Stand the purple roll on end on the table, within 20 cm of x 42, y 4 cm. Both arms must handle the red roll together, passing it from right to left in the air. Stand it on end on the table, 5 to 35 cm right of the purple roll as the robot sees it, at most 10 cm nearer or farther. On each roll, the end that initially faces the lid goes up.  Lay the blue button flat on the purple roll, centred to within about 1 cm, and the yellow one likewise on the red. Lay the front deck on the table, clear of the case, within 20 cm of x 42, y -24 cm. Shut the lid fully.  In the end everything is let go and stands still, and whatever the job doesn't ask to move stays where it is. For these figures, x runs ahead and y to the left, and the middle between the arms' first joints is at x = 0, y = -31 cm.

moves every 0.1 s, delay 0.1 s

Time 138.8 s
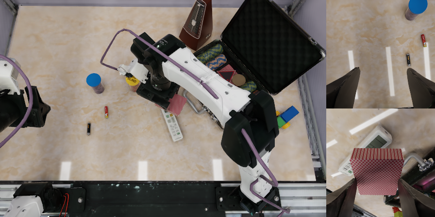C572 R501673310495600501542501591062 L416644300507568573600499491070

R468499488501485501490
R462501488502483502490
R467498490502485502490
R466499490502485503490
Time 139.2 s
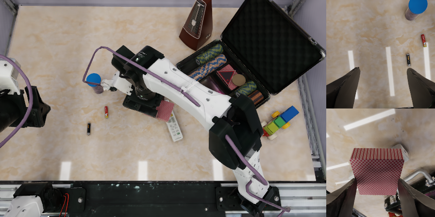C572 R492677304497600499529501596062 L416644300507568573600499491070

R464499491502485503490
R461500492502484503490
R467498493502486503490
R475503493502488503490
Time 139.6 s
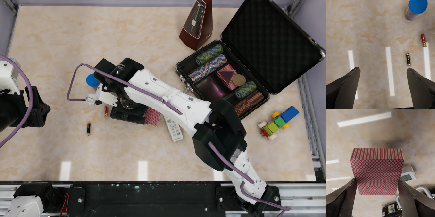C572 R481681301496600500515501599062 L416644300507568573600499491070

R484506496501491502490
R487506501502494503490
R491511501501495502490
R494511501501496502490
